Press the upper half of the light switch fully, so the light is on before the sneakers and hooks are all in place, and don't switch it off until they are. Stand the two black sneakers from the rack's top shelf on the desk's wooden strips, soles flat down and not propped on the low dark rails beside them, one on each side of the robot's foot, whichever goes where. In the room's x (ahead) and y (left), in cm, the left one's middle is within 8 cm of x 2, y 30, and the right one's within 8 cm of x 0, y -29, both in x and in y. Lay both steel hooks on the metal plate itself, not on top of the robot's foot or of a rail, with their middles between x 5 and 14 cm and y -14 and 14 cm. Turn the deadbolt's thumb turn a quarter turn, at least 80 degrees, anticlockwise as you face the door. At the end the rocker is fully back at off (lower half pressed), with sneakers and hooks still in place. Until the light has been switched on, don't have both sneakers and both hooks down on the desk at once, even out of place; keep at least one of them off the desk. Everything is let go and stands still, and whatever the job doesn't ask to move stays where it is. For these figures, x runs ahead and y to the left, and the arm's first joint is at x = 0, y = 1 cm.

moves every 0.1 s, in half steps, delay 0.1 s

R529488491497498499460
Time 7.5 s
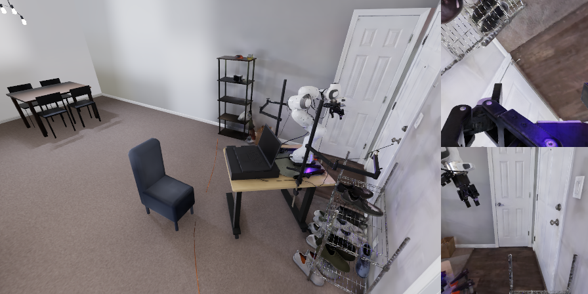C532 R785709709528595487466522592087e662646659

R557476484495498498460
R607456470485494494460
R648440461480490493460
R674432455475488493460
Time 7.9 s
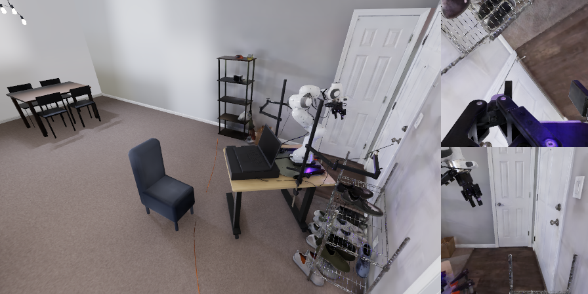C532 R792706706530594483466527590061e665644662

R686430455472486495460
R690430458472486495460
R691428459472486495461
R691428459472486495470
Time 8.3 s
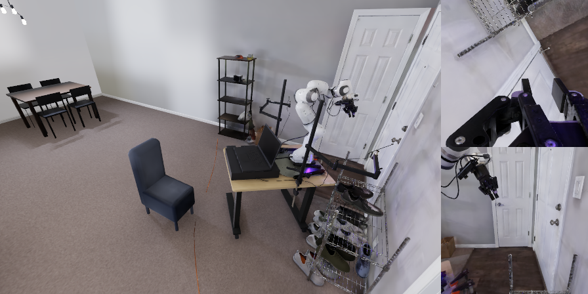C532 R816696698536589472464541584025e681635670

R691426459472484495480
R690426462472484495488
R690424462473484492500
R688428459473486492500
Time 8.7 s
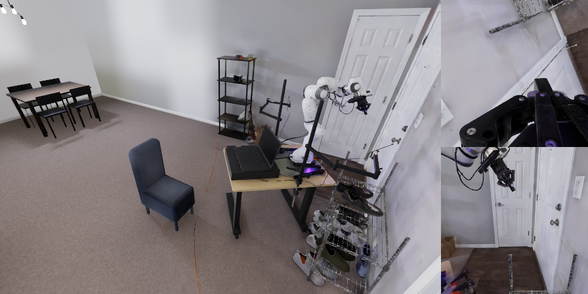C532 R844685689542582461460555573000e703630674

R686432455475486493500
R680442449478488494500
R676450445480488493500
R669460437483490494500
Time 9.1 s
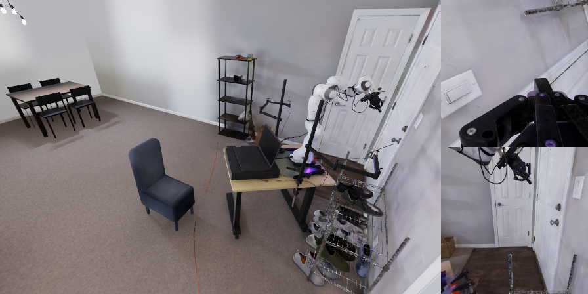C532 R865678682547576454459564565000e720629675

R661466432484490495500
R654474427486490496500
R649478423488490495500
R633482427491492496500
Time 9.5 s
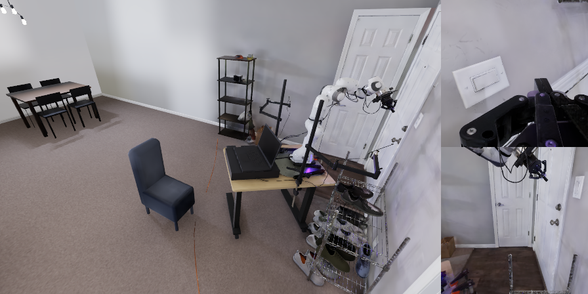C532 R886675671550571450458570558000e737632673

R621484434491494496500
R598482450492494498500
R579482465494494497500
R554482481496494497500
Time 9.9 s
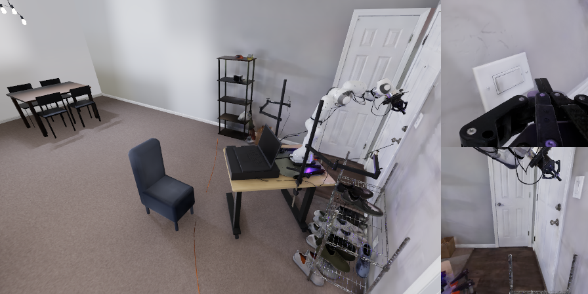C532 R901675661552569449458573555000e750637671

R535480489496496497500
R522480494496496497500
R516482496
R511484496
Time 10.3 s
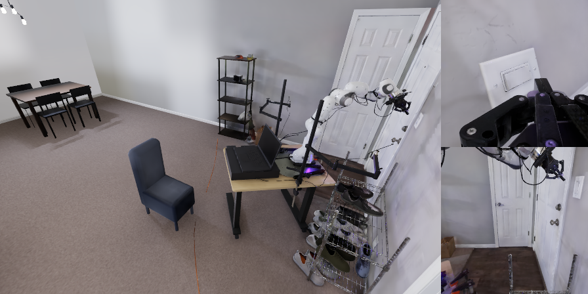C532 R905674660552568449458573554000e754640670

R510486497
R510488497
R506494499
R504498500
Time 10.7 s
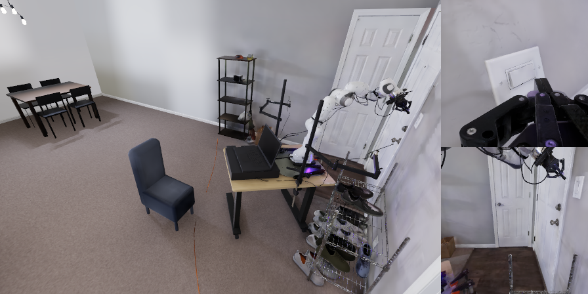C532 R906672660553567448458574553000e754640670

hold
hold
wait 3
R518512483
R536526466
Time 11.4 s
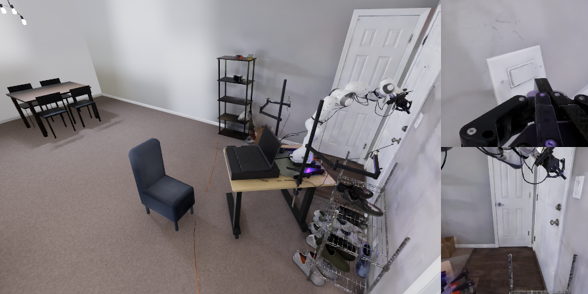C532 R907673660553567448458574552000e755640670

R552538454
R565546448
R560540455
R554530461
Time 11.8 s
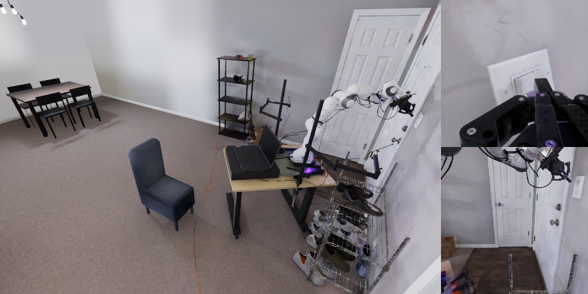C532 R913678654553567448458574552000e760643669

R538514474
R528502484
R519496489
R516494491
